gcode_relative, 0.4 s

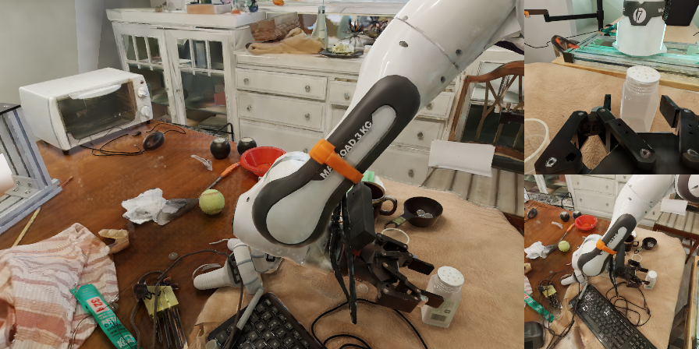R 339 54 79, -91 -32 -27, -33 94 -1, 65. Camera 371 526 523, 46 -73 -51, -85 -52 -2

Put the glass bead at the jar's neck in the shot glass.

G91 G1 X32.2 Y5.8 Z5.1 A-4.2 B-14.8 C-10.8 S64.0
